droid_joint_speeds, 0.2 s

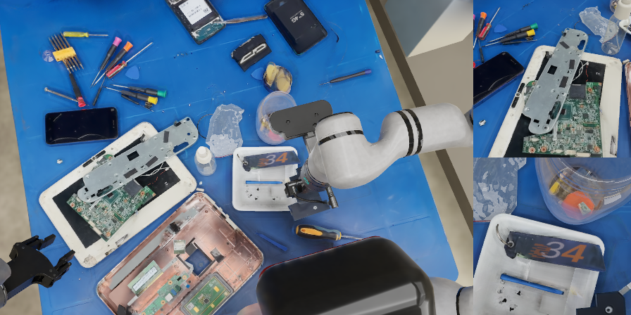R joints 61 94 -136 -104 -113 -92 265, 237 -98 66, 0 0 -100, 0 -100 0, 44. L joints 18 -54 94 93 62 61 -104, 247 357 129, 34 -47 -81, -80 -60 0, 40. Camera 129 70 959, 22 -6 -97, -28 -96 0

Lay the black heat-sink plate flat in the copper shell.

[0.66, 0.77, 0.01, 0.57, -0.04, -0.09, -0.18, 0.52, 0.00, 0.00, 0.00, 0.00, 0.00, 0.00, 0.00, 0.38]
